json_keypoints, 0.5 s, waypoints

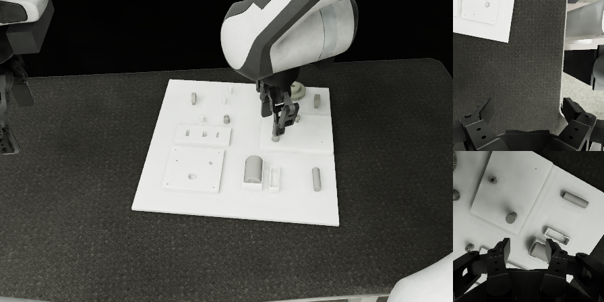R 487 -114 116, 1 0 -100, -96 -27 -1, 46. L 323 255 296, -4 -1 -100, -100 -1 4, 85. Camera -124 14 706, 67 -4 -74, -8 -100 -1
{"right": {"points": [486.2, -114.5, 236.1, 519.4, -105.6, 116.5, 455.4, -123.3, 115.8]}, "left": {"points": [327.3, 257.2, 415.5, 270.2, 255.0, 297.7, 375.0, 255.9, 293.6]}}

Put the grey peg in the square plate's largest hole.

{"right": {"points": [520.2, -130.2, 220.4, 543.7, -115.6, 100.4, 497.5, -144.9, 100.3]}}
